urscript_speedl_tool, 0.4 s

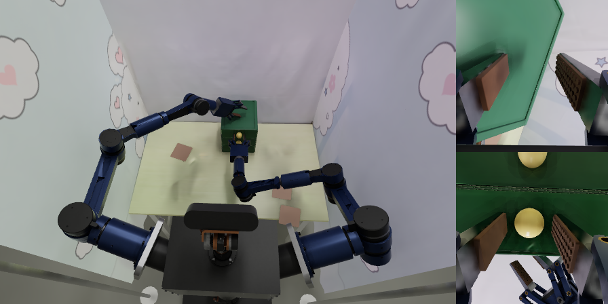R 42 1087 759, 3 36 93, -100 0 3, 45. L 56 1025 871, 68 64 36, 57 -77 29, 46. Camera 1282, -1 85 52, 100 1 0

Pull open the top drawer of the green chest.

speedl(in_tool([0.000, 0.000, 0.010, 0.00, 0.00, 0.00]), a=5) # right
rq_move(102) # right
speedl(in_tool([0.001, 0.005, -0.001, -0.01, 0.01, -0.01]), a=5) # left
rq_move(103) # left
